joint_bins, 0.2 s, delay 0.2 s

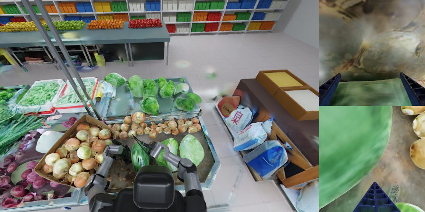R joints -70 -15 63 -56 -44 51 -96, 535 45 64, 47 30 -83, 85 -42 32, 0. L joints -37 36 -16 -68 55 75 -23, 463 244 30, 18 -23 -95, 96 26 12, 103. Camera -65 -49 1292, 69 2 -72, 2 -100 0

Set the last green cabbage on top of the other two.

128 128 128 128 128 128 128 0 128 128 128 128 128 128 128 255
